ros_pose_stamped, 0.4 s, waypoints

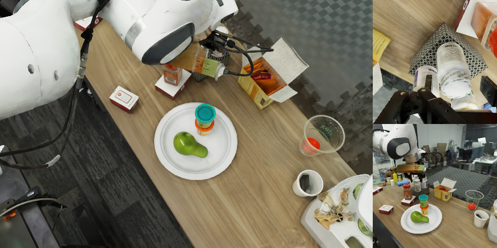R 768 194 137, 26 21 -94, -63 78 1, 62. Camera 468 -210 833, 20 32 -93, 84 -54 0
pose: {position: {x: 0.7682, y: 0.1940, z: 0.1370}, orientation: {x: -0.326, y: 0.930, z: 0.059, w: 0.159}}
gripper: {position: 0.0616}

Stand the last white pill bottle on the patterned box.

pose: {position: {x: 0.7636, y: 0.1874, z: 0.1927}, orientation: {x: -0.323, y: 0.930, z: 0.059, w: 0.164}}
gripper: {position: 0.0615}
